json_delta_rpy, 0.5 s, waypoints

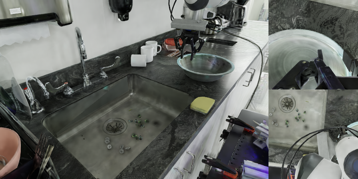R 441 -181 273, 2 0 -100, 100 7 2, 40. Camera 193 590 572, 50 -69 -52, -82 -57 -3

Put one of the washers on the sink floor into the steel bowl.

{"arm": {"position": {"x": 94.9, "y": 144.8, "z": -87.9}, "rotation": {"roll": 0.1, "pitch": 0.9, "yaw": -7.6}, "grip": 0.47}}
